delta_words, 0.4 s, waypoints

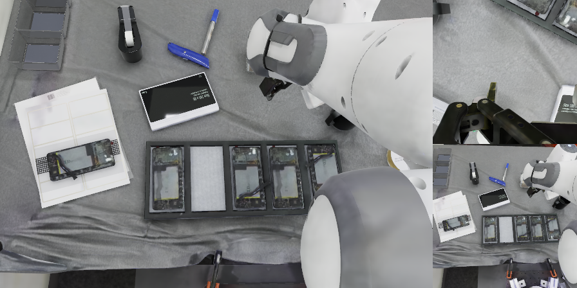R 206 723 405, -6 100 3, -90 -4 -43, 86. Camera 899, 6 93 35, 100 -7 0

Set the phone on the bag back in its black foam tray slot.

R left 156 down 13 near 45 tipnear 2 cw 31 tipright 1 open 1
